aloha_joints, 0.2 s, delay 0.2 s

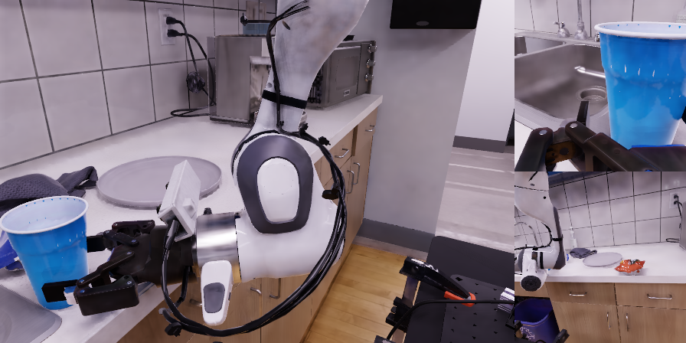R joints -24 40 33 -138 149 111 -18, 571 248 49, 81 59 -8, 59 -81 3, 87. Camera 177 443 317, 48 -80 -36, -86 -51 0
[-0.416, 0.701, 0.584, -2.413, 2.600, 1.943, -0.312, 1.00]

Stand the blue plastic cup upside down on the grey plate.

[-0.406, 0.751, 0.590, -2.350, 2.632, 1.985, -0.309, 1.00]
